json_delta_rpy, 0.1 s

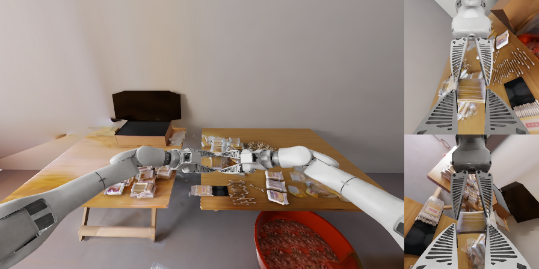R 652 -61 130, 45 77 -45, 71 0 71, 64. L 653 -21 132, 45 -77 -45, -71 0 -71, 64. Base. Camera 42 27 634, 87 1 -50, 0 -100 0

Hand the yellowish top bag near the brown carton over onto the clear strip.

{"right": {"position": {"x": 0.1, "y": 0.2, "z": -0.4}, "grip": 0.40}, "left": {"position": {"x": 0.1, "y": 0.2, "z": -0.4}, "grip": 0.43}}
